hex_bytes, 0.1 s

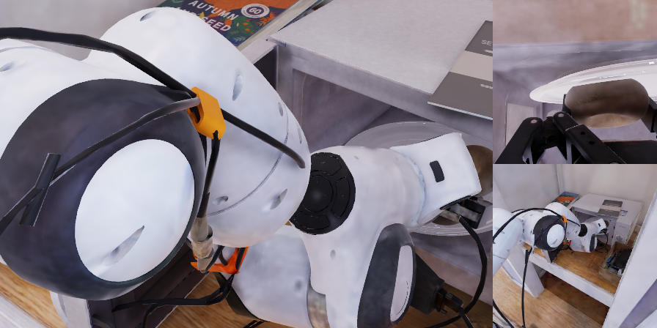R 248 563 750, 54 51 67, -77 -1 64, 66. Camera 641, 0 57 82, 100 0 0

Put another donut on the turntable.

7F58037FD800800800A4F
